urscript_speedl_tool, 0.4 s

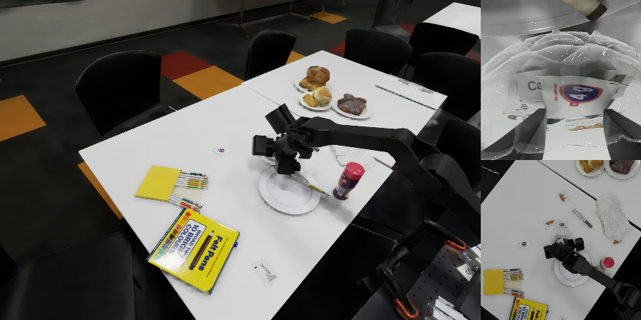R 154 555 605, -12 78 62, -99 -10 -7, 30. Camera 592, 5 71 70, 100 -7 0

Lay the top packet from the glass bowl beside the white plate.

speedl(in_tool([-0.072, 0.014, -0.090, -0.07, -0.08, 0.04]), a=5)
rq_move(171)
